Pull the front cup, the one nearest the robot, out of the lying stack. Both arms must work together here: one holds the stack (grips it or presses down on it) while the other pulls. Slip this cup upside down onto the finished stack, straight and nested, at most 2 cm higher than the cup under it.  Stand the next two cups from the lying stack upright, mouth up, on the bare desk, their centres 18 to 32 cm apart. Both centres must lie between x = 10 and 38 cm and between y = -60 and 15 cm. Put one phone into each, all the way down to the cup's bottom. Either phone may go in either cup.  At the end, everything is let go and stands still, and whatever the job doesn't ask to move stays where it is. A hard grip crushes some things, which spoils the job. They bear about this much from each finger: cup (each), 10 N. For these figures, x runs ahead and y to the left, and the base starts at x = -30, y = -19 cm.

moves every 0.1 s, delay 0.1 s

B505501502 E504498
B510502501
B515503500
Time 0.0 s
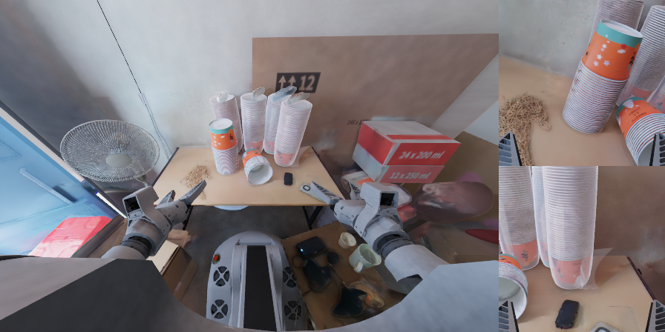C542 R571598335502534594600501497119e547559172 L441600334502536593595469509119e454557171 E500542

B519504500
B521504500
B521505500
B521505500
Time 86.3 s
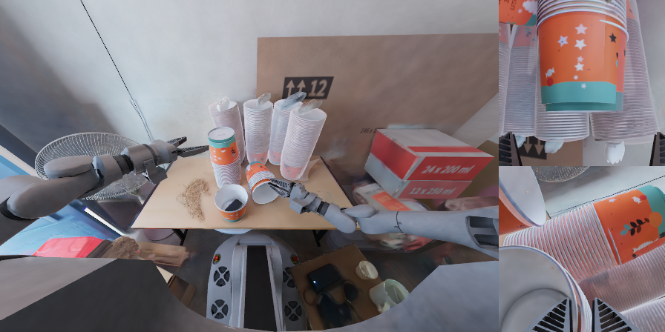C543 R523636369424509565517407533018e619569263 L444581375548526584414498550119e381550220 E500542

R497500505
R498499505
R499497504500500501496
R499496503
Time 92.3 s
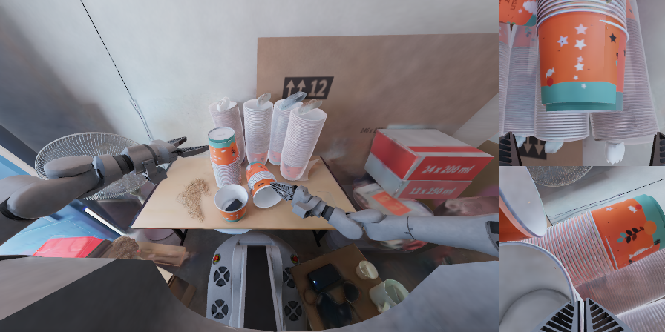C543 R524633363425508565518407533004e623566258 L444581375548526584414498550119e381550220 E500542

R499504492
R499504493
R499504494
R499504494
R498504494
R498504494
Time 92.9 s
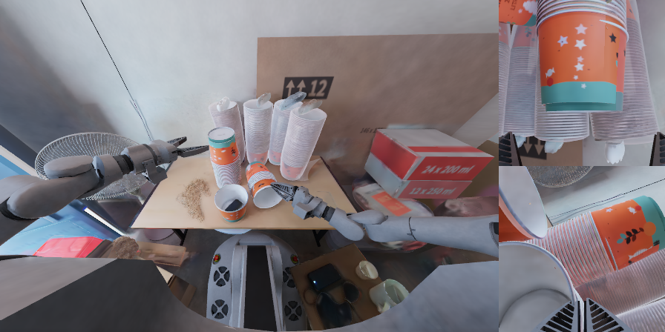C543 R524633362424509565518407533004e623565258 L444581375548526584414498550119e381550220 E500542

R499503497
R499502498
hold
hold
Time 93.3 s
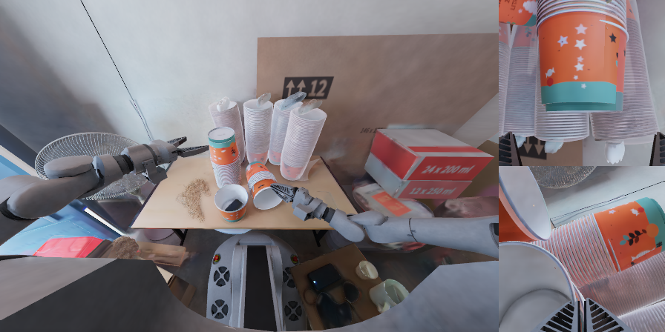C543 R524634361424509565517407533004e623565257 L444581375548526584414498550119e381550220 E500542

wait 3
R502499493
R504498486
R507498479
R509498476
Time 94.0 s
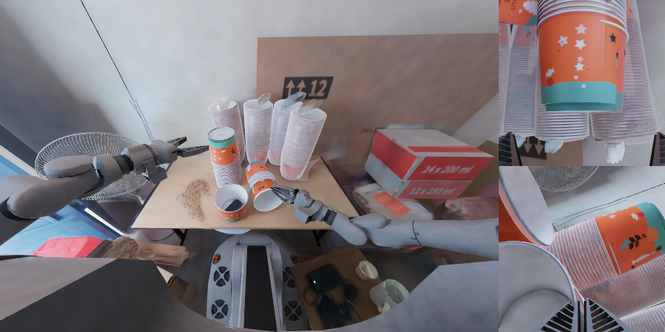C543 R524634357424509564517407533004e624564256 L444581375548526584414498550119e381550220 E500542

R510498474
R511498473
R510497474498500501500
R509497477496499502500
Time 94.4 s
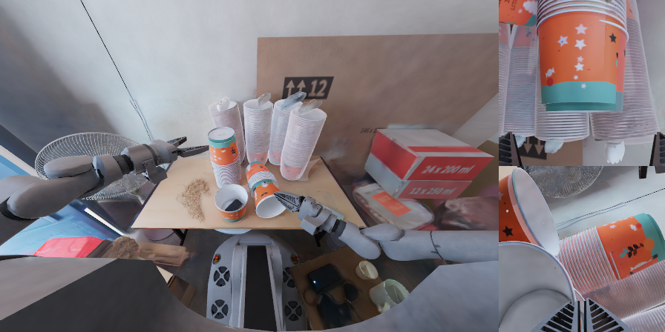C543 R527633346424509564517407533004e627560250 L444581375548526584414498550119e381550220 E500542

R506496481492496503500
R505496485489495504500
R505494493487494505500
R504493496485493506500
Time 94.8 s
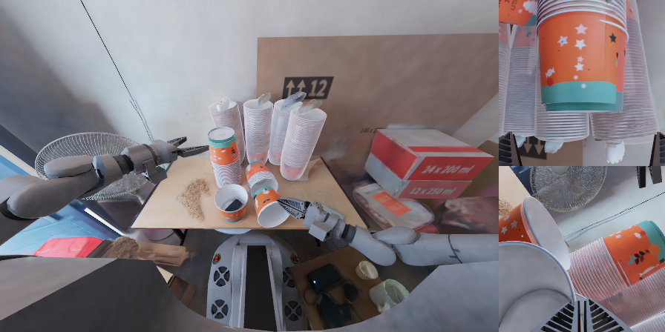C543 R529632338420513558519413545004e629555248 L444581375548526584414498550119e381550220 E500542

R504492498485493506500
R503491498485493506500e499502505
R503491498485493506500e498505506
R502494492484493507500
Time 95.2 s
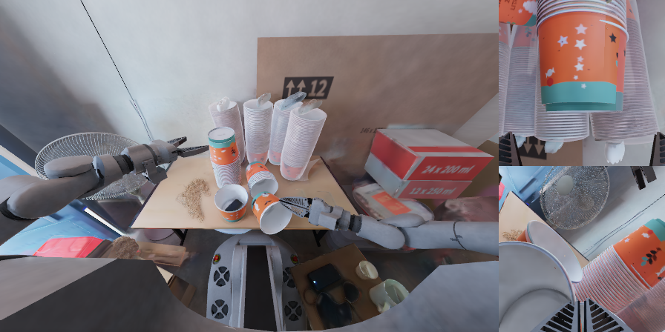C543 R530630336413517546520427565004e629555250 L444581375548526584414498550119e381550220 E500542

R501494492485492507500
R501491497486492507500
R501489498486492507500
R500489498486492507500
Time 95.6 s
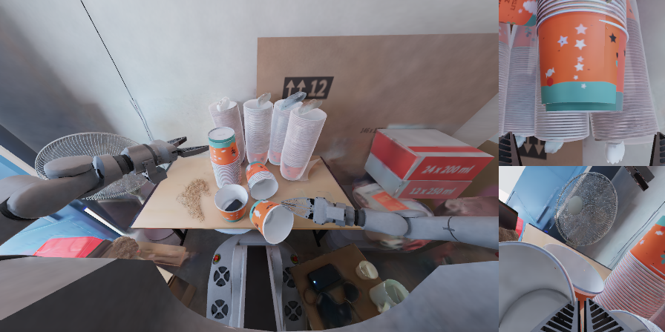C543 R531630332407519533518446582004e627558254 L444581375548526584414498550119e381550221 E500542

R500489499486492506500
R500488500487492506500
R501489505488495504500
R501493508488497501500
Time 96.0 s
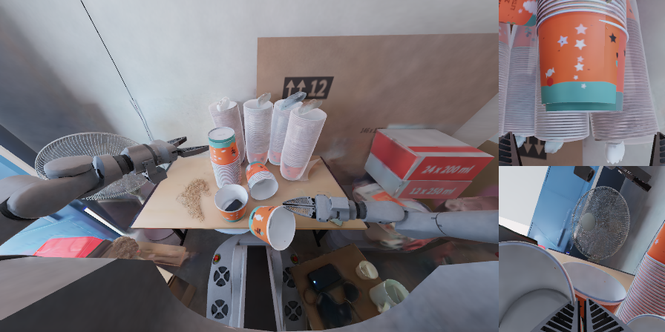C543 R532628329403516519513467594004e625559260 L444581375548526584414498550119e381550221 E500542

R503498515488500496500
R505500521489503493500e508484496
R509501528490506489500e510480492
R510505527490507487500
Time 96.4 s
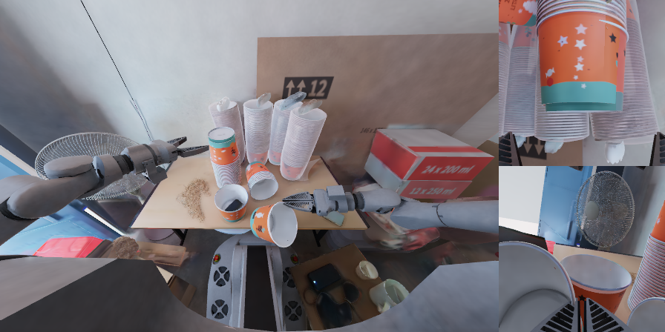C543 R533629334405526516512483598004e627555261 L444581375548526584414498550119e381550221 E500542

R510505527490507486500
R510502531491507487500
R510502530491507487500
R509503530491507486500
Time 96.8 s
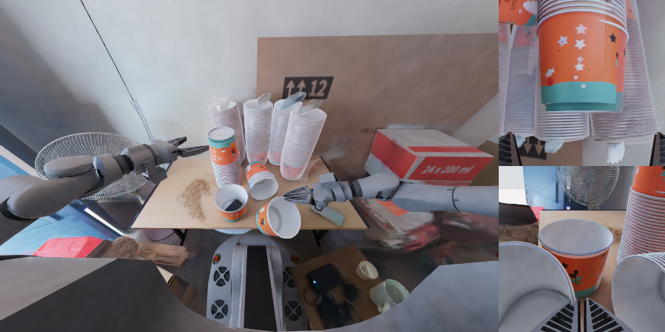C543 R537634343413546519519496598004e630547260 L444581375548526584414498550119e381550221 E500542

R508502530491507486500
R508501530491507487500
R506501530491507488500
R504500527491506489500
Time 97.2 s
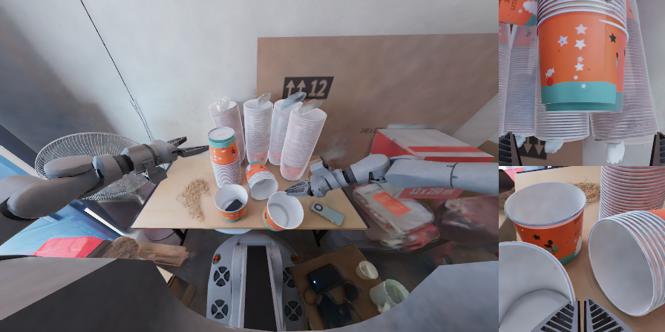C543 R541638353426565519529506596004e630544264 L444581375548526584414498550119e381550221 E500542

R500497519494504493500
R500497516496503494500
R502499516496504494500
R501497516496504494500
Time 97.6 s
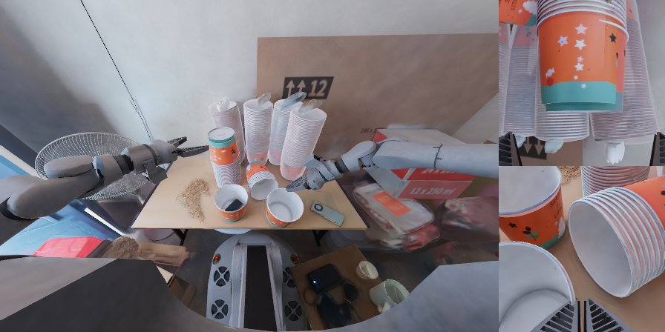C543 R543640359436575516536511593004e628543272 L444581375548526584414498550119e381550221 E500542

R500497513496503496500
R498495509
R498495507499501499500
R498496507498501498500
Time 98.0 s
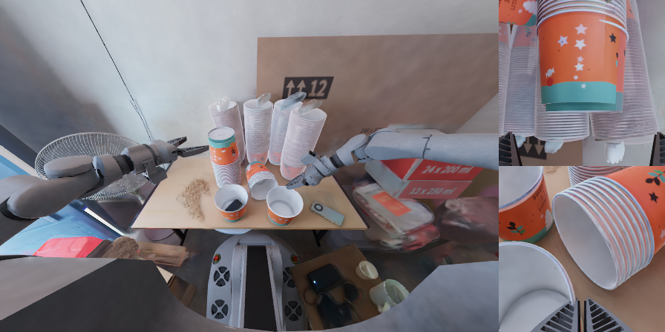C543 R544641362441579515539513591004e626542278 L444581375548526584414498550119e381550221 E500542

R499496509498501498500
R498496509498502498500
R498496508498502498500
R498495507
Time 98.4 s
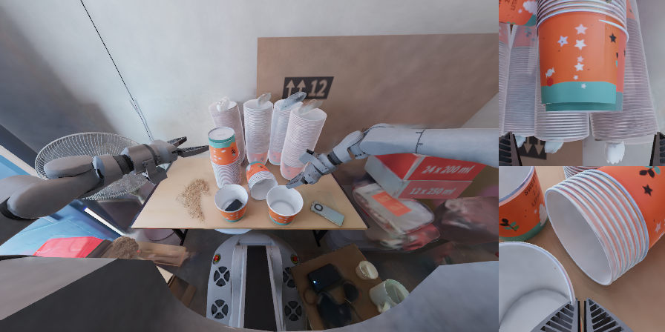C543 R545642364445582513542514590004e624542281 L444581375548526584414498550119e381550221 E500542

R497494505
R497494503
R497495503
R497495503
R497494503
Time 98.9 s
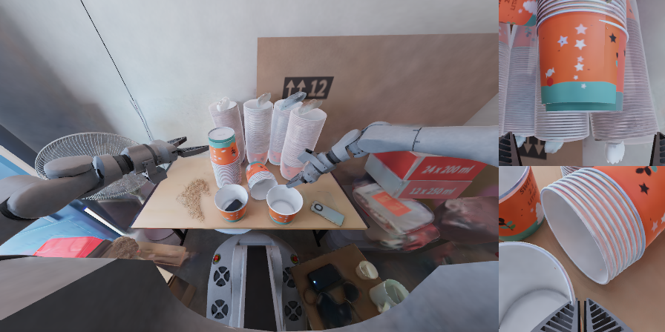C543 R545642365446583513542514590004e623542283 L444581375548526584414498550119e381550221 E500542

R498496502
R499498501
hold
hold
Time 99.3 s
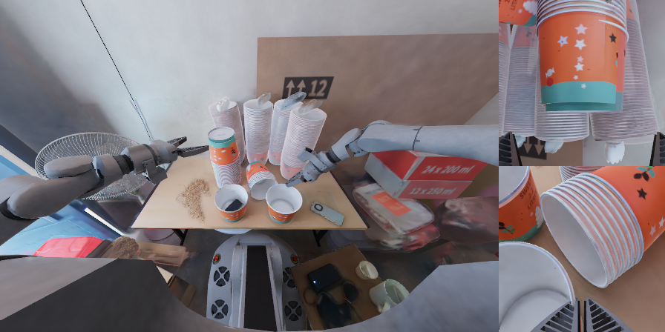C543 R545641366445583513542514589004e623542283 L444581375548526584414498550119e381550221 E500542

R499502500
R499505500
R499509500500499502500
R499512499
R500511497
R500510496499499501500
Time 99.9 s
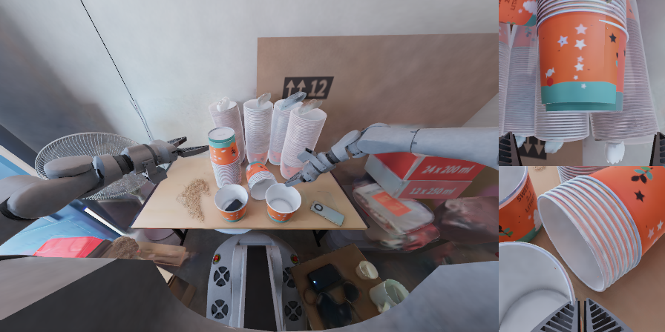C543 R544642367443581513542515590004e623543283 L444581375548526584414498550119e381550221 E500542

R500510496
R501512496499499501500
R501510496
R501510496500499501500
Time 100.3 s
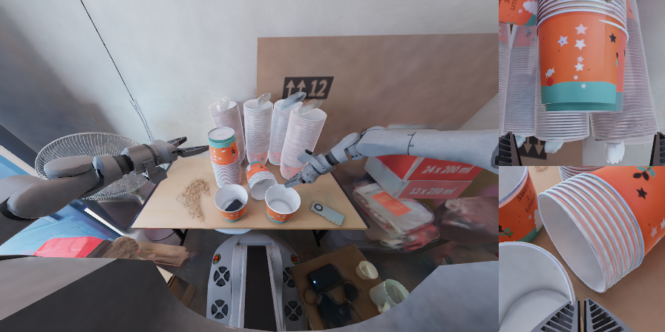C543 R544644367442580513541516590004e622544284 L444581375548526584414498550119e381550221 E500542

R500511496
R502510495
R502508496499499500512
R502506497500499500512
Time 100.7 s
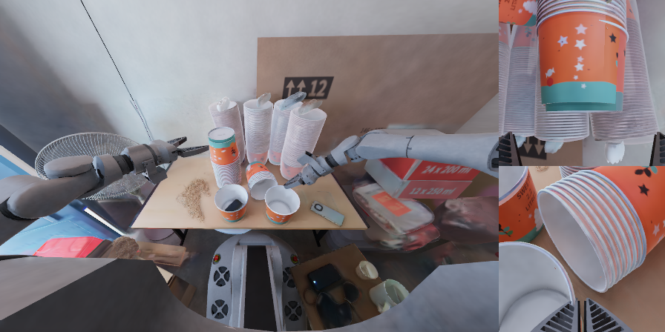C543 R543646367440579513541516590005e622545283 L444581375548526584414498550119e381550221 E500542

R501506496500499499509
R501505496
R502505496
R502504498
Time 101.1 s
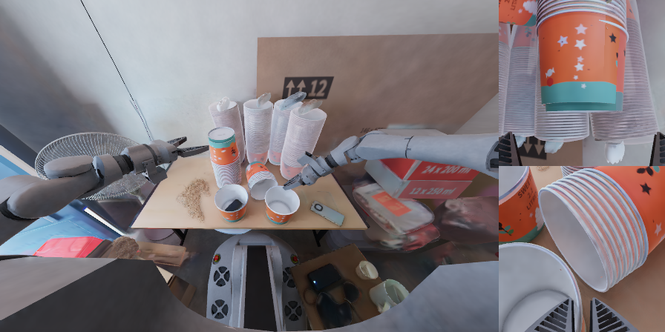C543 R543646367440579512540516590015e622545283 L444581375548526584414498550119e381550221 E500542

R501503498
R501502499
hold
hold
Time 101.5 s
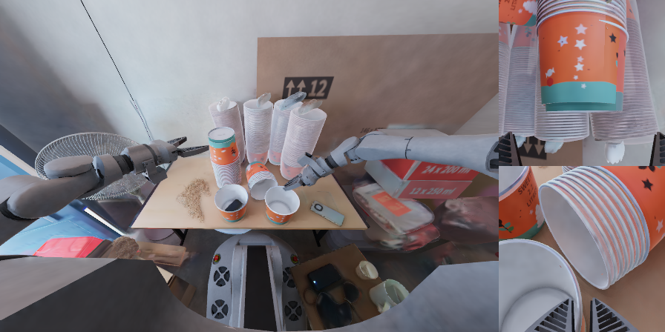C543 R544647366441580512540516590015e622545283 L444581375548526584414498550119e381550221 E500542

hold
R500491500
R500481500
R506473502501501501500
R511470504502501502500
R523477506504502504540
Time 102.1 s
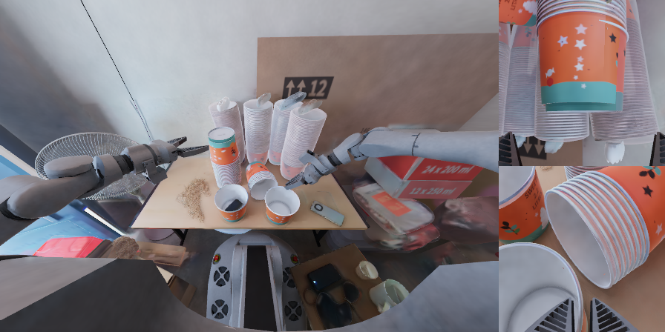C543 R545642365441580512540516590015e624543281 L444581375548526584414498550119e381550221 E500542

R532484507505502506540
R526492506504502504540
R527500504503502503540
R531502503504502505538
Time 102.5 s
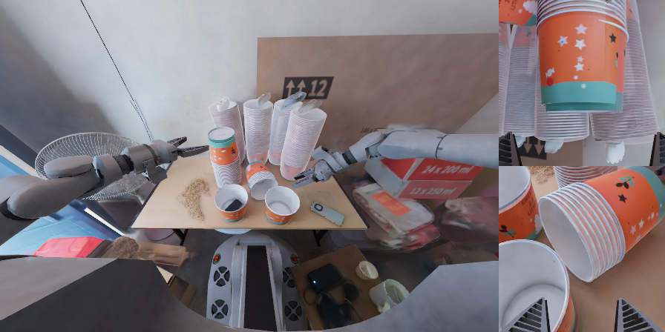C543 R554637367437576517541514590061e627542275 L444581375548526584414498550119e381550221 E500542

R538505503505503505520
R526505501503502503506
R525504501503502504500
R530503502505502505500
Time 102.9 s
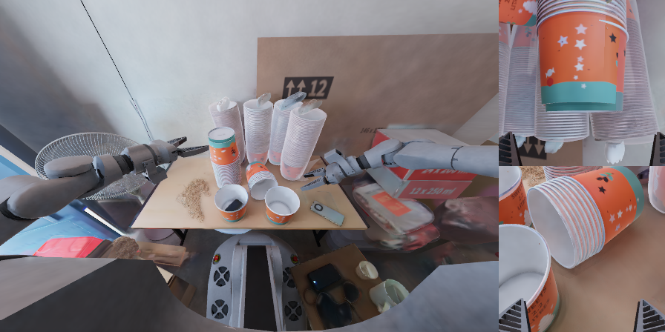C543 R567638368433571523543511590098e628544270 L444581375548526584414498550119e381550221 E500542

R537505502505503506500
R525504501503502504500
R524505500503502504500
R528504500504502505500
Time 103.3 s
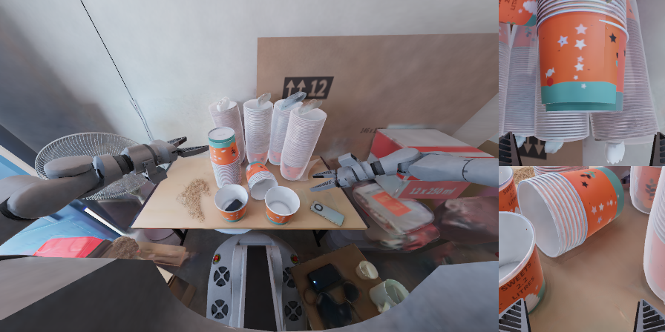C543 R579640369430565529545508589098e628547268 L444581375548526584414498550119e381550221 E500542

R536507499504503505500
R533509493504504504500e494522495
R531511488505504504500e496521489
R528518479502504504500
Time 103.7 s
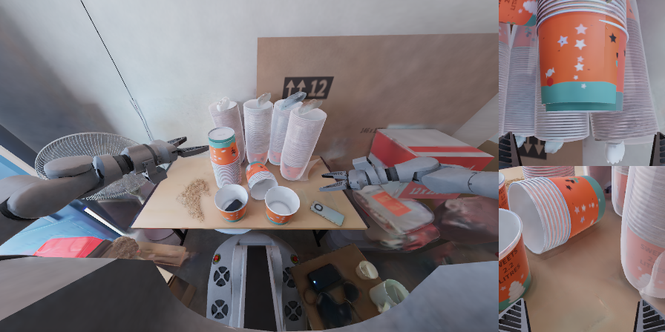C543 R592641368428558537548504588098e626553267 L444581375548526584414498550119e381550221 E500542

R524516478502505502500
R520514476502506501500
R521515472502506501500
R514509482501504501500
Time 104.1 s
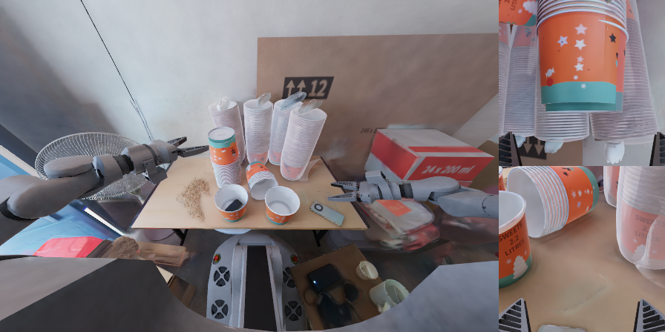C543 R601647359429555543554503584098e627557261 L444581375548526584414498550119e381550221 E500542

R514510481501504500500
R518509479502506501500
R520513471501507501500
R514510479501505500500
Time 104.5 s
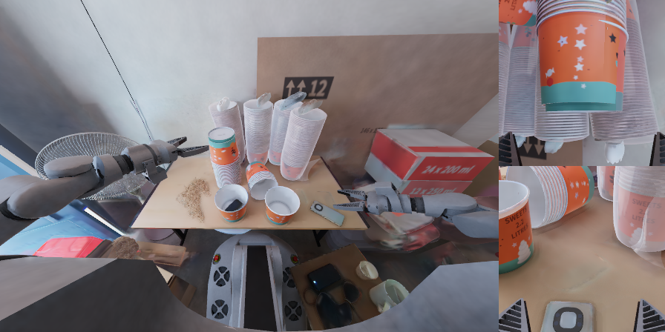C543 R607652351431554549559502581098e628557254 L444581375548526584414498550119e381550221 E500542

R513509480501504500500
R515509481502505501500
R516511478501505501500
R510510480501504501500
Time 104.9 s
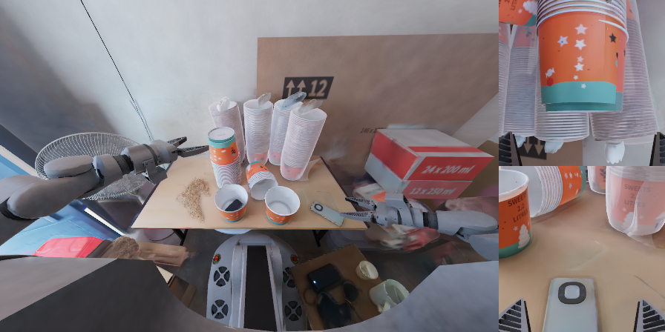C543 R613656343435553554564501577098e628558249 L444581375548526584414498550119e381550221 E500542

R505506489
R505505492
R506503494501502500500
R505503493
